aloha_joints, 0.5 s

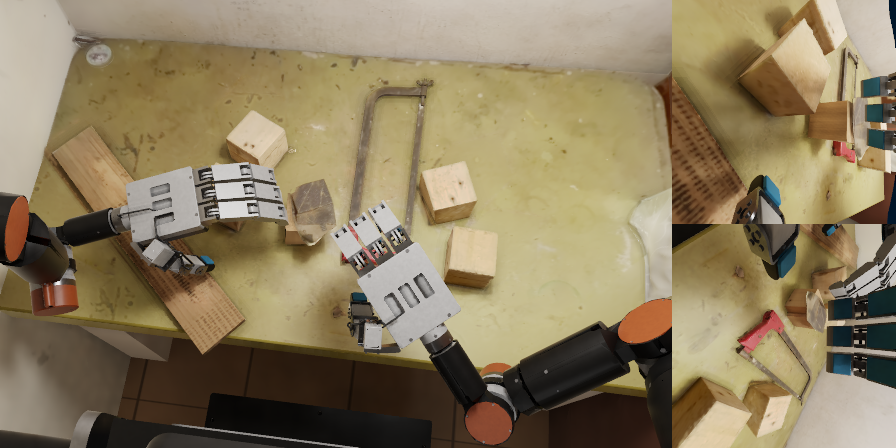R joints -45 83 135 89 -77 -91 -66, 363 -55 157, 37 15 -91, -91 -10 -39, 57, tips -102 -57 141, -112 -130 143, -84 -145 139, -58 -161 136. L joints -7 89 101 -93 -108 -111 -2, 420 182 78, 14 -28 -95, 73 -62 29, 125, tips -103 41 146, -147 190 136, -116 205 135, -83 215 135. Camera 62 -55 1167, 35 4 -93, 12 -99 0
[-0.119, 1.556, 1.756, -1.628, -1.885, -1.935, -0.032, 0.86, -0.103, 0.041, 0.146, -0.147, 0.190, 0.136, -0.116, 0.205, 0.135, -0.083, 0.215, 0.135, -0.785, 1.446, 2.362, 1.557, -1.348, -1.592, -1.149, 0.40, -0.102, -0.057, 0.141, -0.112, -0.130, 0.143, -0.084, -0.145, 0.139, -0.058, -0.161, 0.136]

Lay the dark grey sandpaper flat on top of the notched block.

[-0.125, 1.551, 1.758, -1.638, -1.878, -1.951, -0.025, 0.88, -0.103, 0.041, 0.146, -0.147, 0.190, 0.136, -0.116, 0.205, 0.135, -0.083, 0.214, 0.135, -0.781, 1.434, 2.354, 1.581, -1.355, -1.602, -1.159, 0.43, -0.102, -0.058, 0.141, -0.112, -0.129, 0.142, -0.084, -0.144, 0.139, -0.057, -0.161, 0.136]
